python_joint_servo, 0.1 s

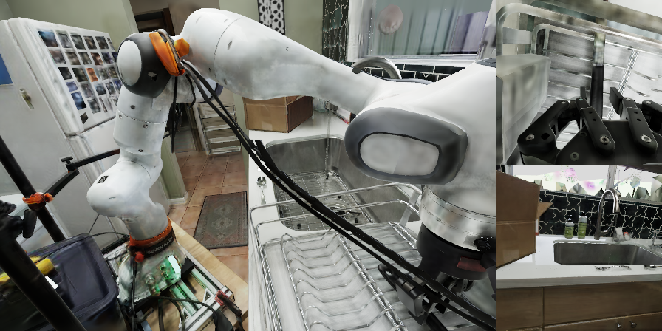R joints -47 29 -33 -92 19 115 -148, 187 -644 304, 0 1 -100, -89 46 0, 40. Camera -122 -626 682, 60 67 -44, 70 -70 -13
arm.servo_j([-0.814, 0.501, -0.579, -1.614, 0.330, 2.003, -2.590])
arm.gripper.move(0.040)

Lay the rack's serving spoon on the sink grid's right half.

arm.servo_j([-0.827, 0.513, -0.566, -1.613, 0.328, 2.024, -2.603])
arm.gripper.move(0.036)
